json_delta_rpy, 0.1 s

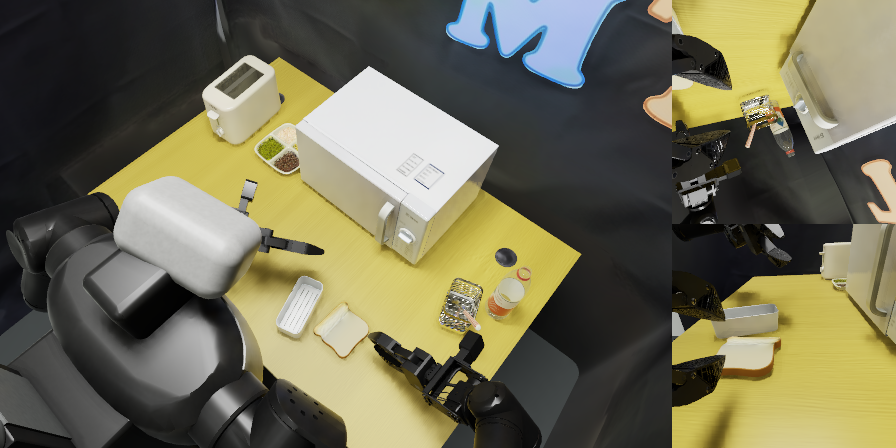R 313 -174 96, 0 87 -50, 0 -50 -87, 37. L 372 54 173, 57 -78 -24, -23 -44 87, 44. Camera 16 -332 1194, 37 34 -86, 67 -74 -1

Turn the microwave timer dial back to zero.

{"right": {"grip": 0.41}, "left": {"position": {"x": 4.1, "y": -1.7, "z": -6.4}, "rotation": {"roll": 3.5, "pitch": -2.1, "yaw": -0.2}, "grip": 0.49}}
